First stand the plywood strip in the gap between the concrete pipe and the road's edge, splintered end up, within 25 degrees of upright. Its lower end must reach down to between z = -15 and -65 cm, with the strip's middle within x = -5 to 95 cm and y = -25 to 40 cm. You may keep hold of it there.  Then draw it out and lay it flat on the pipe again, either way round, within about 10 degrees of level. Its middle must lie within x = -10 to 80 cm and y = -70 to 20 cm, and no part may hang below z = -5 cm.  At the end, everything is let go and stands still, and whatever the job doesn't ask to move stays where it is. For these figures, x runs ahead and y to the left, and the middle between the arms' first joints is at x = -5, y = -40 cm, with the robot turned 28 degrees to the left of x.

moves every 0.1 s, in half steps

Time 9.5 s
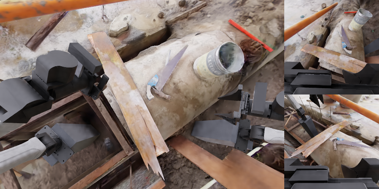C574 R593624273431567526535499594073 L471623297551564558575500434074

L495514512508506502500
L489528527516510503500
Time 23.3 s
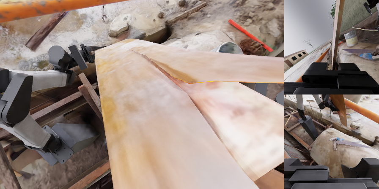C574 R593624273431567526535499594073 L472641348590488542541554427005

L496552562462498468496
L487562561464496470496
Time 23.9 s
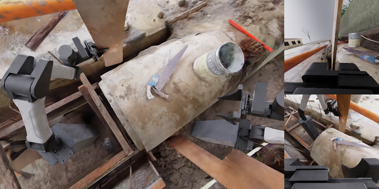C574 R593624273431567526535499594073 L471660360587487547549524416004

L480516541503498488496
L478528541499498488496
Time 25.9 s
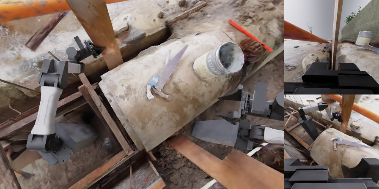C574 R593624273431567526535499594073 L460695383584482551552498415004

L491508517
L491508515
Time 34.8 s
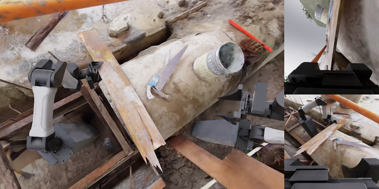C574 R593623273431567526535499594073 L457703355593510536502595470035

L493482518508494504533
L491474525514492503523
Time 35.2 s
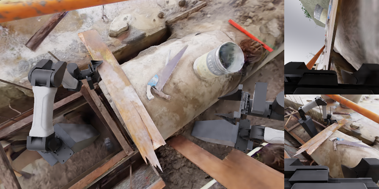C574 R593623273431567526535499594073 L457705355592511536501595468063

L452464505514494501500
L431464488514496501500
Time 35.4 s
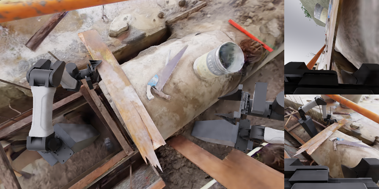C574 R593623273431567526535499594073 L454704355592511538501595470063

L416468475512498501500
L439472477510502501500
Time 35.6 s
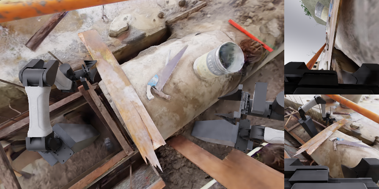C574 R593623273431567526535499594073 L446703353590511541502595470063

L453454477510504499500
L459436476510506499500
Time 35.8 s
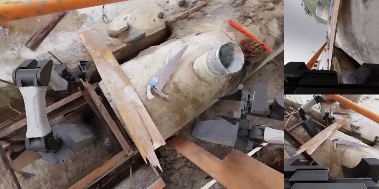C574 R593623273431567526535499594073 L442701352590511542502596471063

L471410476510508499500
L477392483508508502500
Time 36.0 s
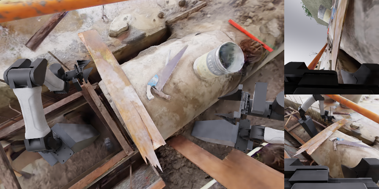C574 R593623273431567526535499594073 L439694350591510541502596473063

L483402491506504502500
L491422490
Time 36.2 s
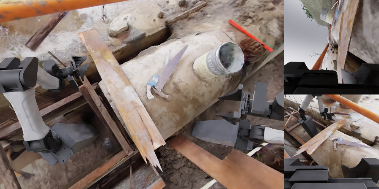C574 R593623273431567526535499594073 L438683351591509541501597477063

L497466490
L499500486492504498500
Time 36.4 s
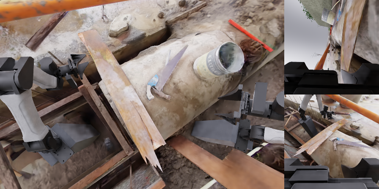C574 R593623273431567526535499594073 L438680350591509540501598478063

L497514488492502498500
L497510490494502498500
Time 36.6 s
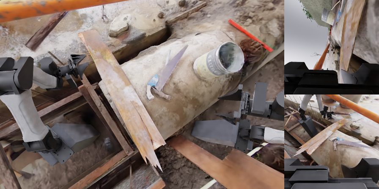C574 R593623273431567526535499594073 L438680350591509540501597476063

L497508490
L500506492
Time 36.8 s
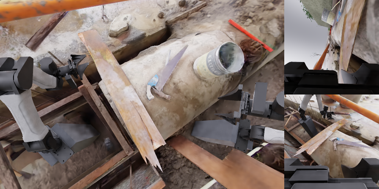C574 R593623273431567526535499594073 L438681350591509540501597475063

L500504494
L500502496
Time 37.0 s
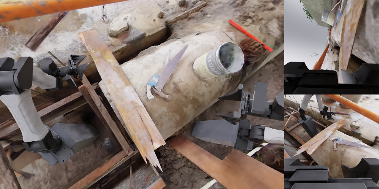C574 R593623273431567526535499594073 L438681349592509539501597475063

hold
hold
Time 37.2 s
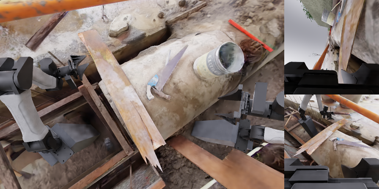C574 R593623273431567526535499594073 L438681349592509539501597475063

hold
hold
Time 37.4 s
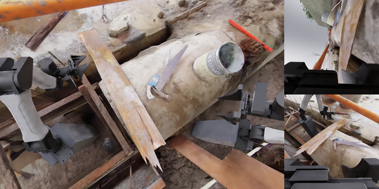C574 R593623273431567526535499594073 L437681349592509539501597475063

hold
hold
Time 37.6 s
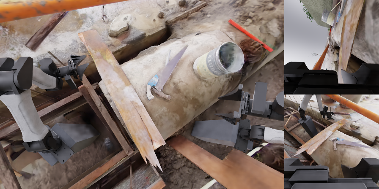C574 R593623273431567526535499594073 L437681349592509539501597475063

hold
hold
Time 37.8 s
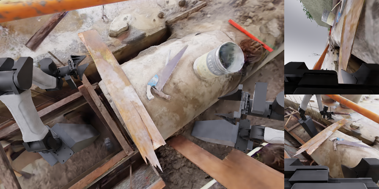C574 R593623273431567526535499594073 L437681349592509539501597475063

hold
hold
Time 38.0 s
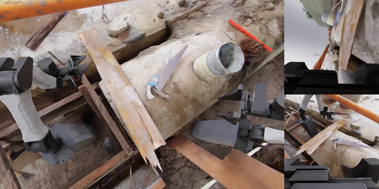C574 R593623273431567526535499594073 L437681349592509539501597475063

hold
hold
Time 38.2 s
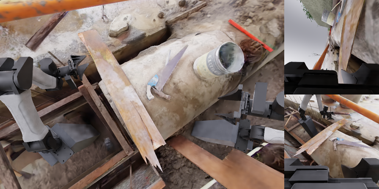C574 R593623273431567526535499594073 L437681349592509539501597475063

hold
hold
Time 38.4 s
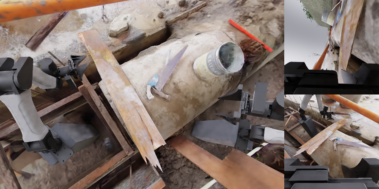C574 R593623273431567526535499594073 L437681349592509539501597475063

done
